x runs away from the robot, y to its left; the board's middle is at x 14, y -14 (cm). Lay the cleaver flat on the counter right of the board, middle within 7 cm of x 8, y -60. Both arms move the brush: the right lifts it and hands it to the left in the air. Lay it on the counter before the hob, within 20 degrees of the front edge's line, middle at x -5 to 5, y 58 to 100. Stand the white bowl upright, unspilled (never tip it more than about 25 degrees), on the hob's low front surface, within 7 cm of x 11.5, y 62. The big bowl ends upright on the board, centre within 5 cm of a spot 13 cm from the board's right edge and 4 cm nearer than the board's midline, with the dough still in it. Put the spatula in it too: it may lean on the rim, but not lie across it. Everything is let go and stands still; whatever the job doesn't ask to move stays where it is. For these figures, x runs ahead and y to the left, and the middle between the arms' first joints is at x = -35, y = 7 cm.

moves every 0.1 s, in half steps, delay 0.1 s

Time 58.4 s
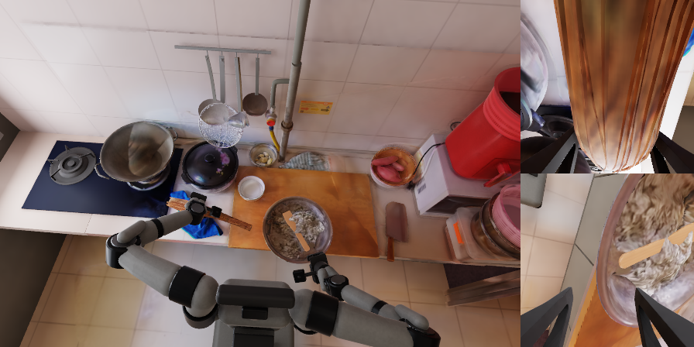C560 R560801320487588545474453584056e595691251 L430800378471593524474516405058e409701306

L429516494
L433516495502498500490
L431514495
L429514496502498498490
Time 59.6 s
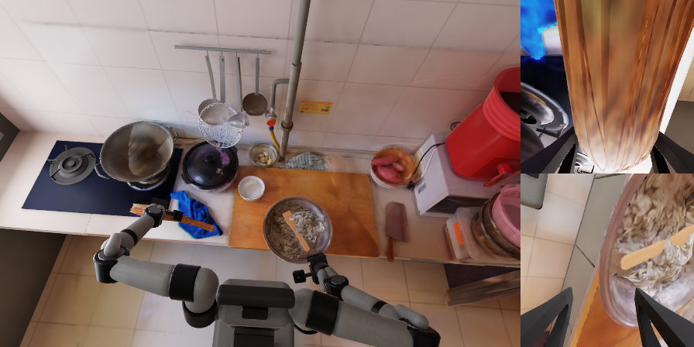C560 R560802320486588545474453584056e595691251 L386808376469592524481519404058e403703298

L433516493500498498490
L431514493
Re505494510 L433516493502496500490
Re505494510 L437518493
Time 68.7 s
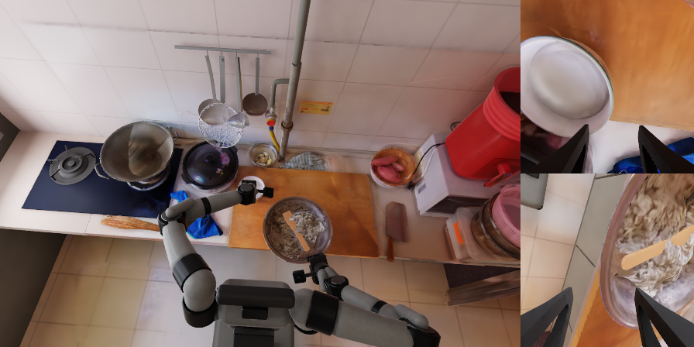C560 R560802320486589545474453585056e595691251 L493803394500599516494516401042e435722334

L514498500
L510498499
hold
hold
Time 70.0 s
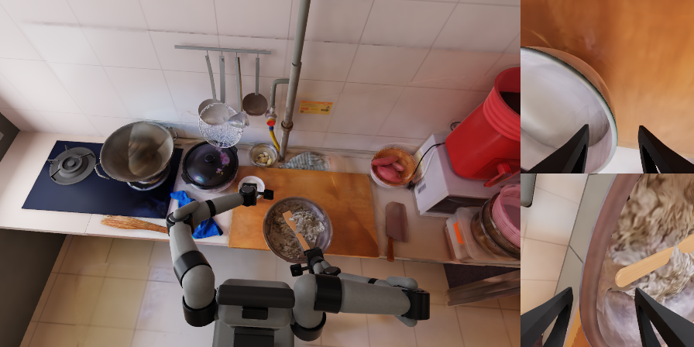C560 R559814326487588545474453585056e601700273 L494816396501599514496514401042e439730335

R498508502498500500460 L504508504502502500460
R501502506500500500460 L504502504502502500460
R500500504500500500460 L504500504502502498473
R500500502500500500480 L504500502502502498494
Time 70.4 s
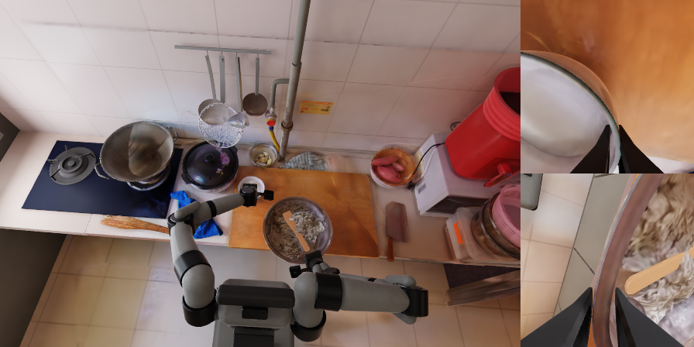C560 R558815327486588545474453584015e601701274 L495817397501599514495514401006e439731335

R502502498498502500486 L502502502502500500495
R502502498498502500486 L502502502502500500495
R500504496498500500486 L500502502502500500495
R500504496 L500488500
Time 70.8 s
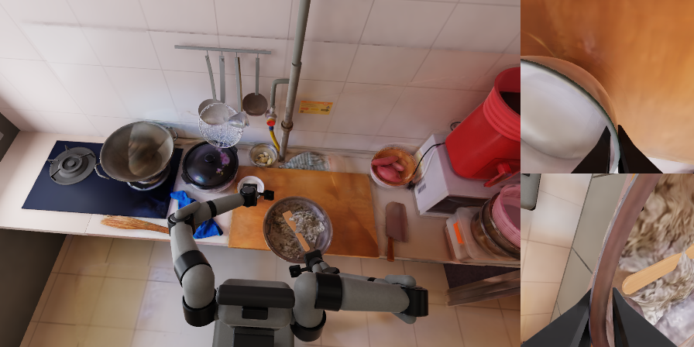C560 R558815327486588545474453584015e601701274 L495817397501599515495515401006e439731335

R502502496 L500478500
R502502496 L500472500
R500502498 L501474506
R500488498 L499464510
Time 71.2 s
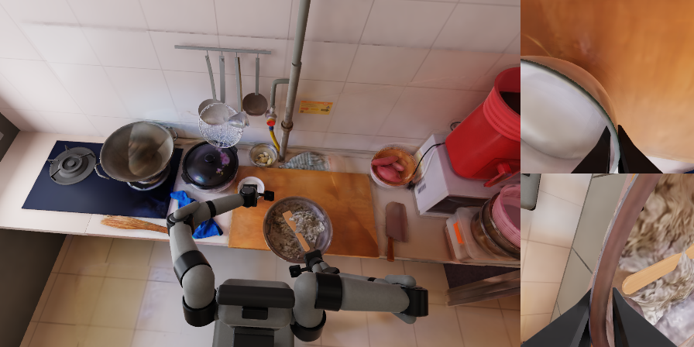C560 R558815327486588545474453584015e601700273 L495816396502599515495515401006e438730335

R500472498 L501456508
R502474500 L501462508
R503484506 L499476510
R499490510 L499488506
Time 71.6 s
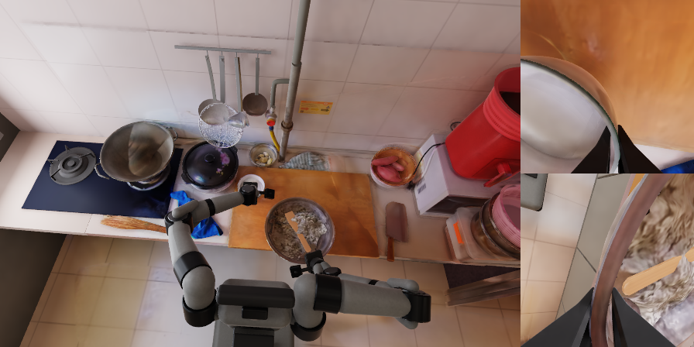C560 R559813326487590542475456586014e601699271 L495812396502599515495515401006e438728335

R499490510 L499488506
R499490510 L501488506
R499490508 L501488506
R499490508 L501488506
R499492508 L501490506
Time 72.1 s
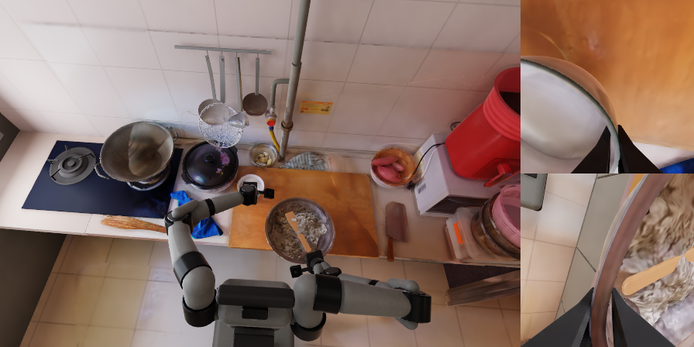C560 R559812326487589543474455586014e601699271 L495811396501599515495515401006e438727335

R497494508 L500494504
R498496504
R498496504
R498496504
R498498502
hold
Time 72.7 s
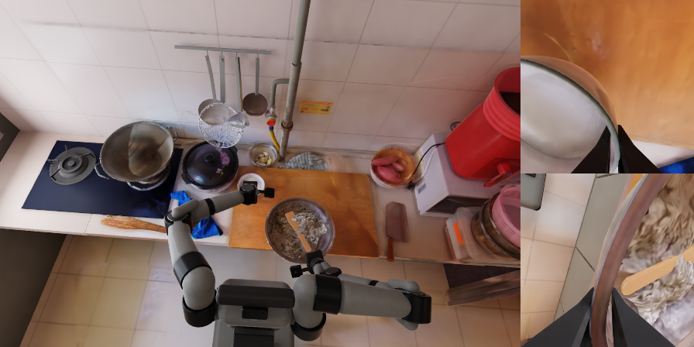C560 R559812326487589543474455585014e601698270 L495810397501599515495515401006e437727335

R519498508 L482498486
R538498514 L467496469500498500495
R560500520 L449498455498494500495
R575502522 L443500454500492500495
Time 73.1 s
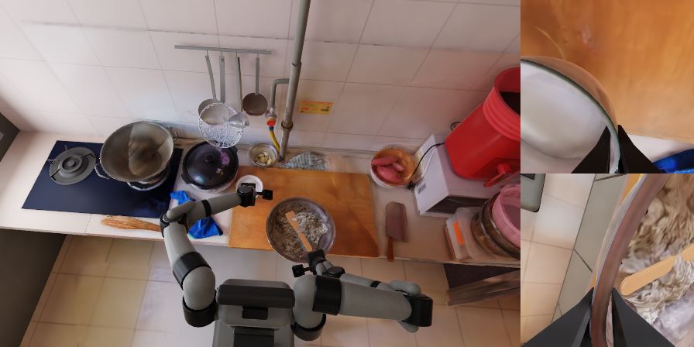C560 R561811327484589543473454585014e600697269 L491809392502599515496515401006e433725333

R585502521500506496490 L442500452500494500495
R582502517498506496490 L444502450500494502495
R578502518 L444502448500494502495
R578504518 L444502450500494500495
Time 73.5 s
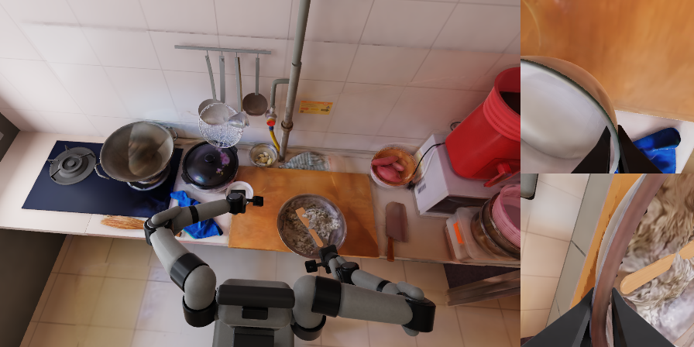C560 R576811332484588544473453584014e600696267 L480808382500599515500515401006e422722326

R578504518 L444502450500494500495
R580506515 L442502448498492500495
R578506514 L440502452498492500495
R574506514 L439502460500494500495
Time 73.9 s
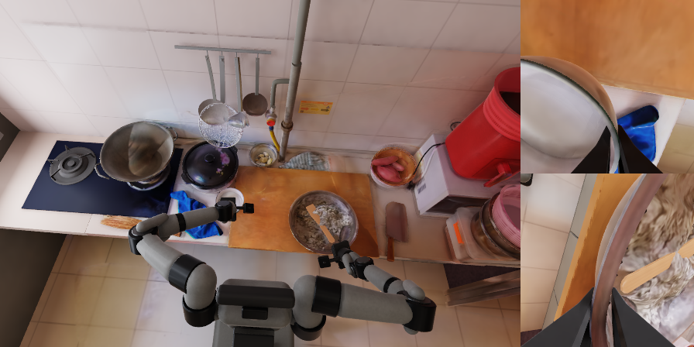C560 R588811336485588545473453584014e600695268 L471807374500599515504515401006e414719319

R572506514 L432504481500494500495
R574508514 L431504493500494500495
R574508514 L428502502500494500495
R576506514 L426502502500494500495
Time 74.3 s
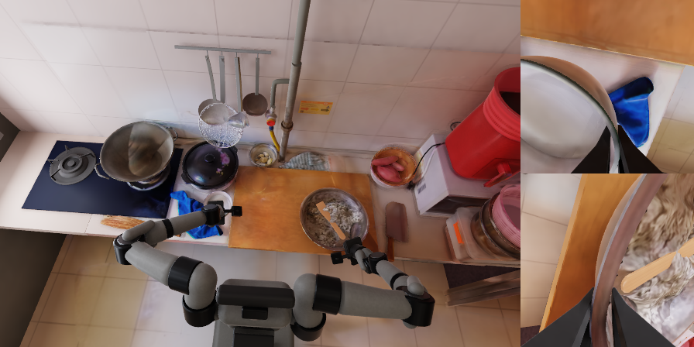C560 R603811340485588544473453584014e601697271 L457806370500599515507515401006e407713310

R574506514 L422500504500494502495
R574506516 L420498505500494502495
R570506515 L424498506500494500495
R566506513 L424498506500492500495
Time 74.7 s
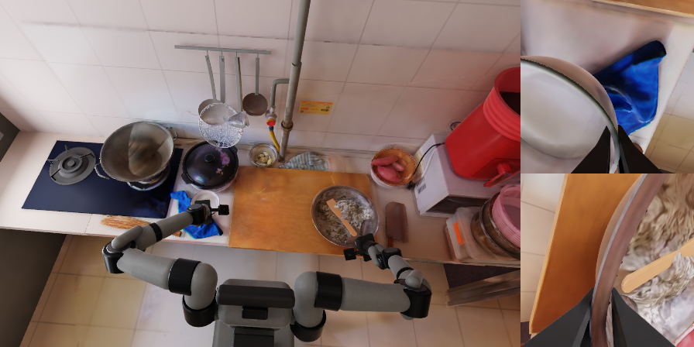C560 R616811344485588544473453584014e602700276 L442806371499599516511516402006e404709304

R551512509 L424498504500492500495
R537518506 L426502500498494500495
R518524502e509522509 L425504498498494500495
R510526499e509520505 L426504500498494500495
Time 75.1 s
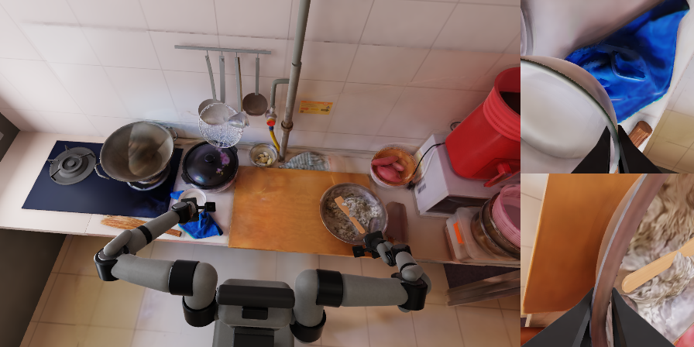C560 R623812347486588546473452584014e603703280 L428805373498599516515516402006e402705299

R507524487 L424502500498494500495
R506518485 L424502500498494500495
R502516486494502501490 L424502500498492500495
R502516486 L426502500500492500495
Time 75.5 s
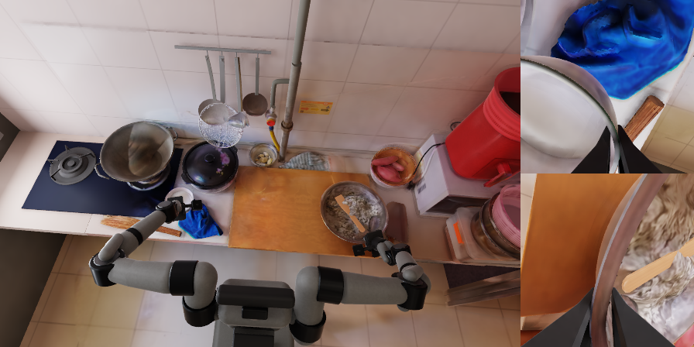C560 R623813348486587547474451583014e603705280 L415804374498599516518516403006e401704296

R502516486494502499490 L428502506500494500495
R504514485 L428504508498494498495
R503510490 L429508514498494498495
R503508492 L429514514498492500495
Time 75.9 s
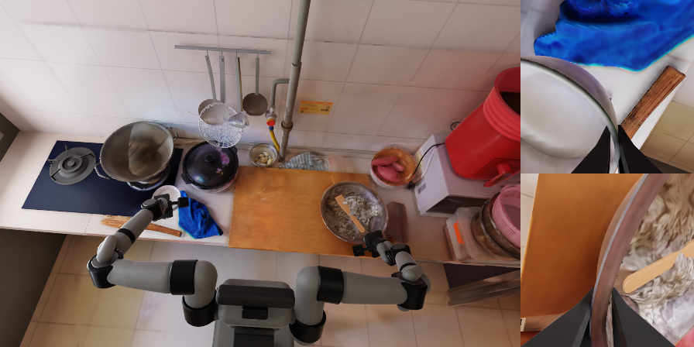C560 R623813347486588546474452584014e603705280 L401803377497599516521516404006e400704295

R503506492 L435526513498494500495
R501506494 L445534514498496498495
R501504494 L447536514498496498495
R501504494 L447534512498494498495
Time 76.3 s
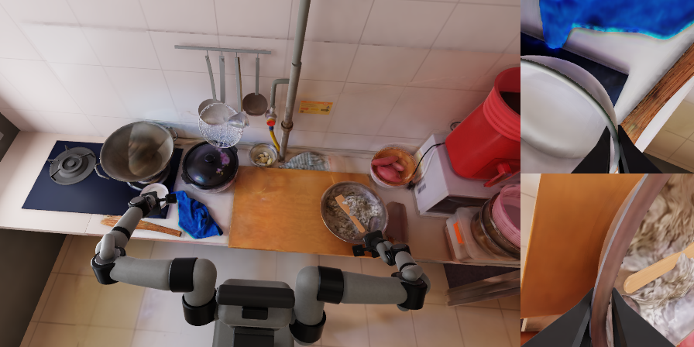C560 R623814347486588545474452584014e603705280 L386807381495599516526516405006e400709299

R501504494 L467524508
R502504496 L480530502
R502502496 L486534503
R502502496 L488538501
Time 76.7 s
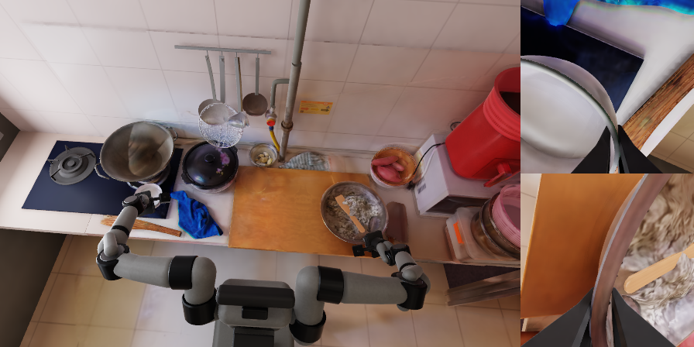C560 R624814347486588545474453584014e603705280 L380812383495599515527516405006e401713302

R502502496 L492530497
R500502496 L496524496
L498518500
L500518500
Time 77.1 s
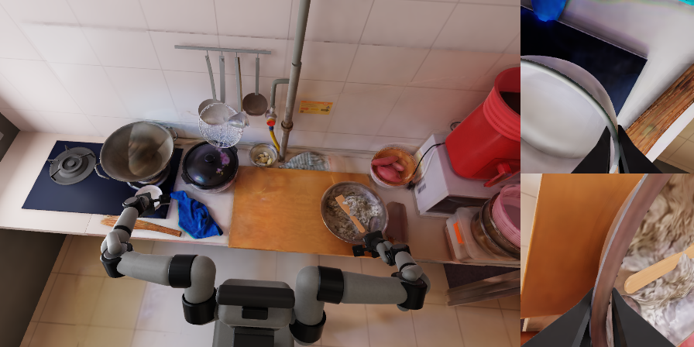C560 R624814347486588545474453584014e603705280 L379816383496599514528515405006e401717304

L500518498
L498516498
L496514500
L496512502
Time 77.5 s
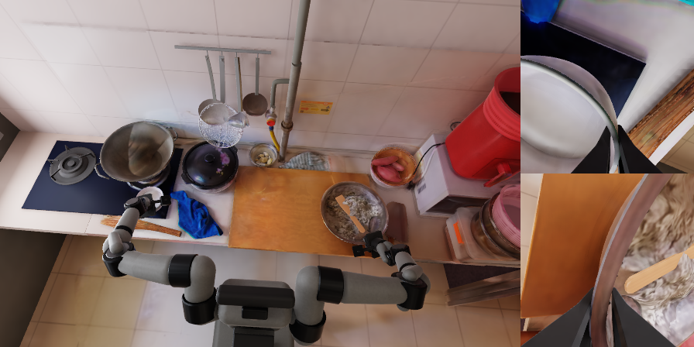C560 R624814347487588545474453585014e603705280 L379819383496599513528514405006e401718305

L498512502
L500510500
L498506500
L498504500
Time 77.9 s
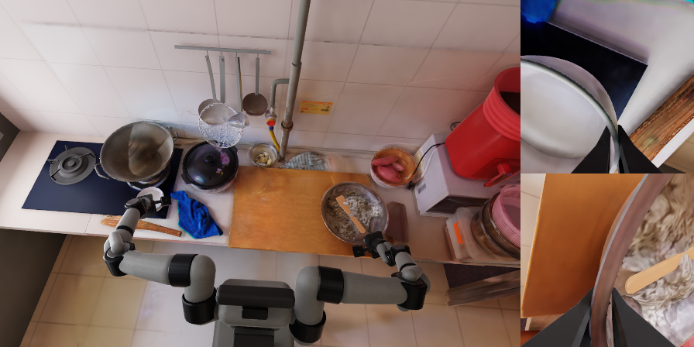C560 R624814346487588545474453585014e603705280 L379820383496599513527514405006e402719305

L498504500
L498504500
L498504500
hold
hold
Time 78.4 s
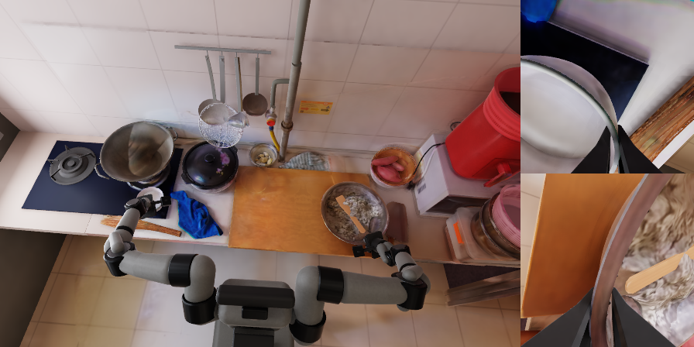C560 R624814346487588545474453585014e603705280 L379820383496599514527515405006e402719305

hold
hold
R500498502500500500537 L500500500500498500531
R500498502500500500537 L500500500500498500531
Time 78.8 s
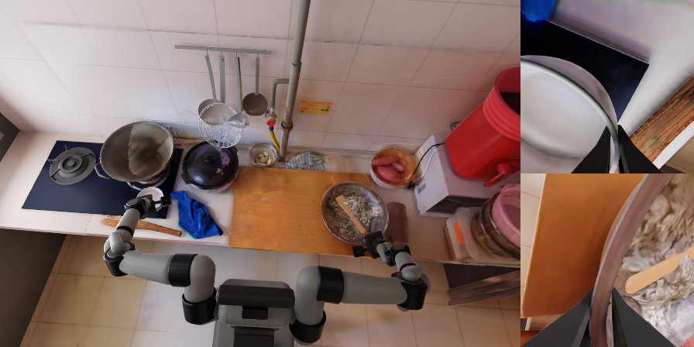C560 R624815346487589544474454585017e603705280 L379820383496599514527515405009e402719305

R501494508504500502530 L500502498500498500523
R498486520506498501509 L501506492498500500505
R498490518 L501508490
R500490516 L499504494
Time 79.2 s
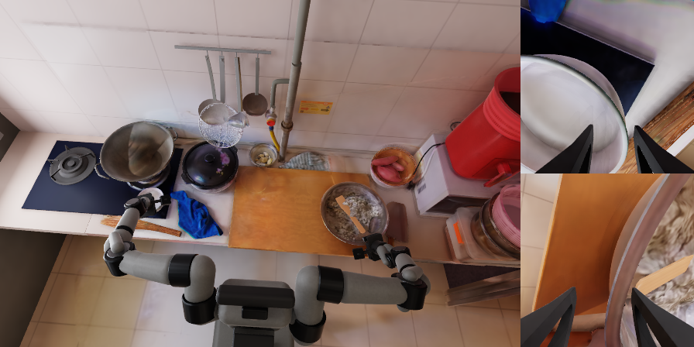C560 R624816344487589543475455586050e603705280 L379819384496599516528516405035e402719305

R501494510 L500502496
R502476496 L499480492
R504458485 L499458490
R511442475 L497438488500498500505
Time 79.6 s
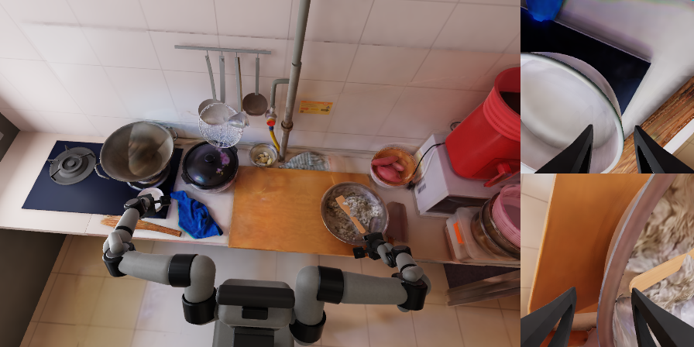C560 R624811345485588545475453584050e603703278 L379817382496599515528516405035e401716303

R512442464 L497430488500498500505
R508442463498500498525 L496432482500500500532
R505440467500500498525 L497436476500500500530
R503448472498500498529 L497444474498500500538
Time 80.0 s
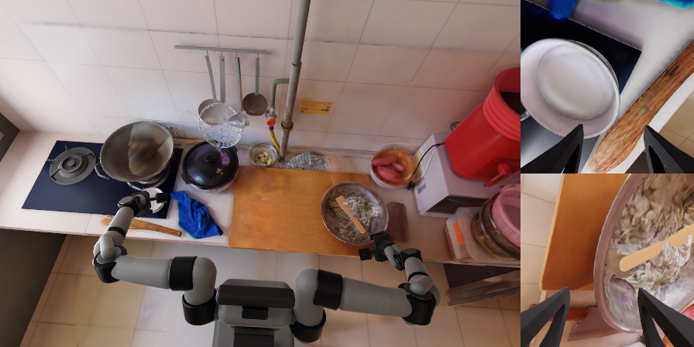C560 R625799339486588545475452584073e601696270 L378804380495599516528517406067e400708298

R503456474498500498517 L498450478498500500523
R500476484498500500509 L499472488500500500512
R499494488 L503492494
R499504492 L506502497
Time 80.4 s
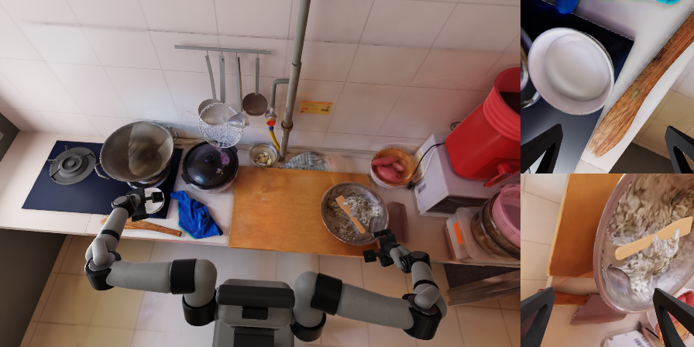C560 R626793337487588546475453584089e600692264 L377797377495598517529517406089e400703293

R499504494 L508504497
R499504492 L504502500
R497504494 L504502500
R500502496
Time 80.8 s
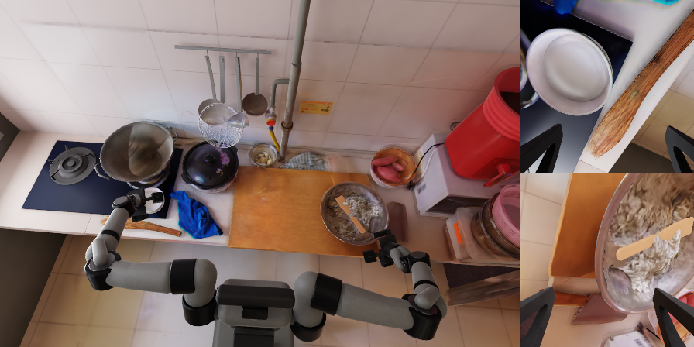C560 R626793336486588545475453585089e600692264 L377797377495599516529517406089e400703293

hold
hold
hold
hold
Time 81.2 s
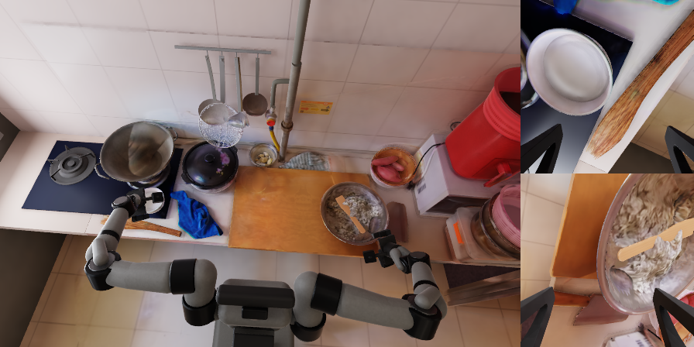C560 R626793336486589544475454585089e600692264 L377797377495599516529517406089e400703293

hold
hold
hold
hold
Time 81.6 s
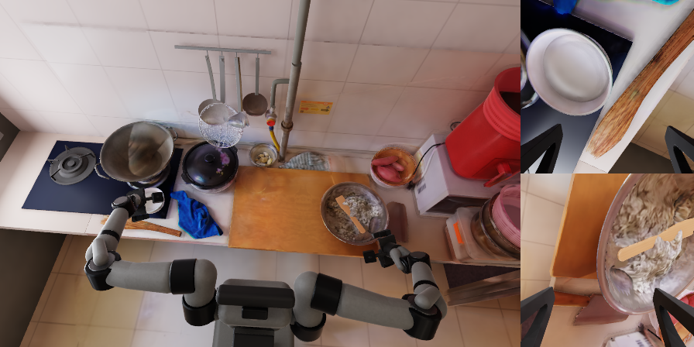C560 R626793336486589544475454585089e600692264 L377797377495599516529517406089e400703293

hold
hold
hold
hold
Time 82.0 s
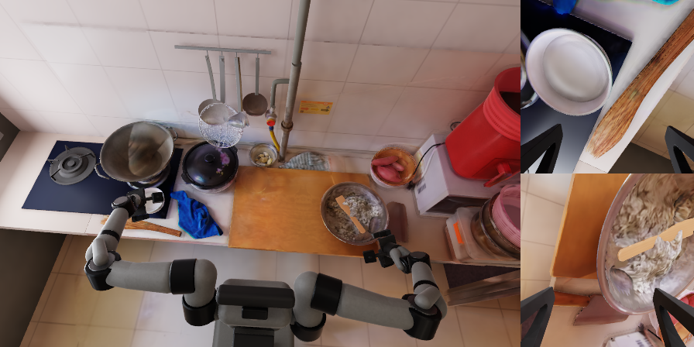C560 R626793336486589544475454585089e600692264 L377797377495599516529517406089e400703293

done
